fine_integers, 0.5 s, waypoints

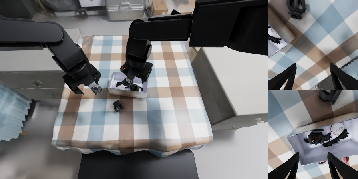R 518 14 105, -4 1 -100, 40 92 -1, 55. L 462 210 129, 1 -1 -100, -74 68 -1, 65. Base. Camera 216 24 545, 49 0 -87, 1 -100 0
51821,1366,10520,-6385,-30338,-9,5528,46189,20965,12871,-12630,28725,-112,6498,0,0,0

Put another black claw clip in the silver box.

53500,-5783,12054,-9081,-29847,133,5648,45630,20243,11277,-12688,28565,-530,6676,0,0,0
